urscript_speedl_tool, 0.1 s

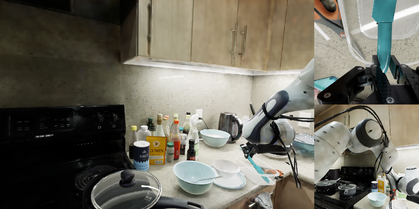R 521 370 815, 4 88 48, -100 6 -2, 22. Camera 442, 0 11 99, 100 -3 0

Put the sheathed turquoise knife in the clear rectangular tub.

speedl(in_tool([0.000, 0.000, 0.000, 0.00, 0.00, 0.00]), a=5)
rq_move(255)
